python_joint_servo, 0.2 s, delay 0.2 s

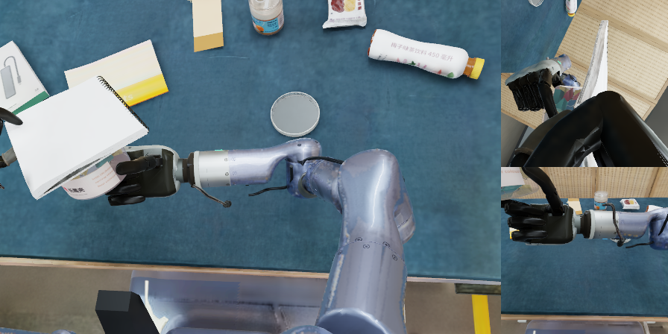R joints 60 -113 31 -41 -159 73 -183, 261 106 287, -21 32 92, 17 94 -29, 95, tips -18 76 134, -25 155 140, -29 81 83, -46 75 77, -61 73 66. L joints -1 -90 -33 -73 132 95 -36, 309 217 306, 18 -97 -15, 46 -5 89, 22, tips 12 95 112, 33 115 141, 31 75 86, 43 76 68, 56 77 54. Camera 24 -208 847, 39 16 -91, 8 -99 -14
right.servo_j([1.055, -1.964, 0.532, -0.709, -2.774, 1.277, -3.197])
right.gripper.move(0.095)
right.move_thumb(-0.018, 0.076, 0.134)
right.move_index(-0.025, 0.155, 0.140)
right.move_middle(-0.029, 0.081, 0.083)
right.move_ring(-0.046, 0.075, 0.077)
right.move_little(-0.061, 0.073, 0.066)
left.servo_j([-0.020, -1.563, -0.575, -1.276, 2.309, 1.652, -0.631])
left.gripper.move(0.022)
left.move_thumb(0.012, 0.095, 0.112)
left.move_index(0.033, 0.115, 0.141)
left.move_middle(0.031, 0.075, 0.086)
left.move_ring(0.043, 0.076, 0.068)
left.move_little(0.056, 0.077, 0.054)

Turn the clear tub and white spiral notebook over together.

right.servo_j([1.044, -2.009, 0.559, -0.602, -2.702, 1.353, -3.423])
right.gripper.move(0.076)
left.servo_j([-0.234, -1.595, -0.651, -1.045, 2.362, 1.774, -0.675])
left.gripper.move(0.000)
left.move_thumb(0.012, 0.095, 0.113)
left.move_index(0.033, 0.114, 0.141)
